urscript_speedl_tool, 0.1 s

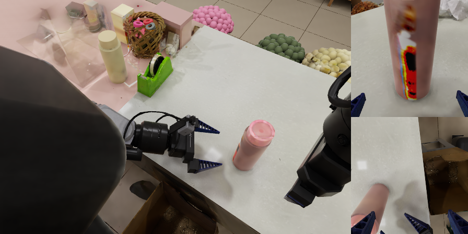R 228 430 146, 4 100 -4, -67 0 -75, 82. L 124 635 316, 98 18 -5, -5 0 -100, 102. Camera 716, 0 83 55, 100 0 0

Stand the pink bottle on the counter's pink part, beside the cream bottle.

speedl(in_tool([0.000, 0.000, 0.000, 0.00, 0.00, 0.00]), a=5) # right
rq_move(51) # right
speedl(in_tool([0.007, 0.016, 0.020, 0.00, 0.00, 0.00]), a=5) # left
rq_move(1) # left
